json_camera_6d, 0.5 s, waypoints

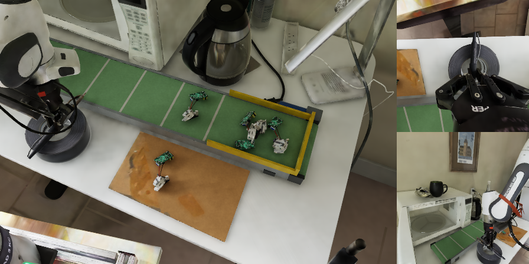R -359 -20 893, -8 65 76, -89 -38 24, 19. Camera 818, 0 -53 -85
{"arm": {"position": [-0.359, -0.020, 0.893], "rotation": [-0.440, 0.659, -0.611, -0.895, -0.379, 0.236], "gripper": 0.019}}

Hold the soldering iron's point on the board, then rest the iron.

{"arm": {"position": [-0.204, 0.045, 0.786], "rotation": [-0.562, 0.161, -0.811, -0.692, -0.628, 0.356], "gripper": 0.000}}
